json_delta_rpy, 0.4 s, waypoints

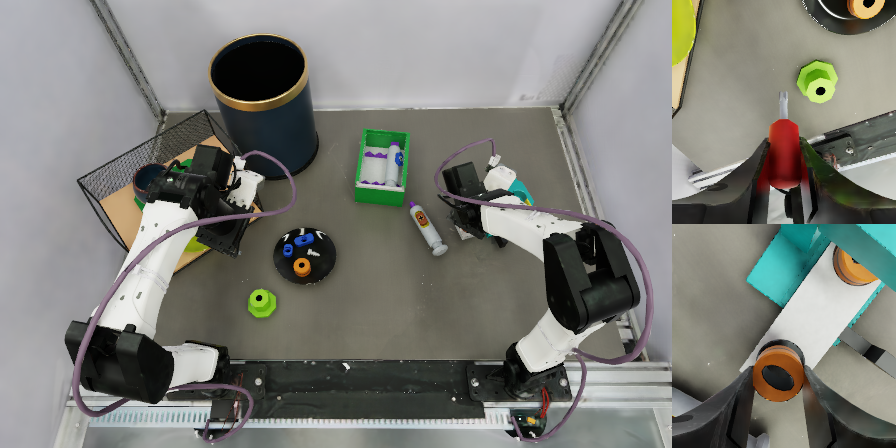R 355 -254 53, 52 -38 -77, -60 -80 -2, 38. L 222 265 188, 25 -10 -96, -41 -91 -1, 22. Camera -157 31 965, 48 3 -87, 1 -100 -3

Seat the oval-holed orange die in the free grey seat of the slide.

{"right": {"position": {"x": 0.9, "y": -1.0, "z": -9.6}, "rotation": {"roll": -0.2, "pitch": 0.2, "yaw": -0.5}, "grip": 0.00}, "left": {"position": {"x": -0.2, "y": -0.2, "z": -0.1}, "rotation": {"roll": -0.1, "pitch": 0.0, "yaw": -0.1}, "grip": 0.00}}
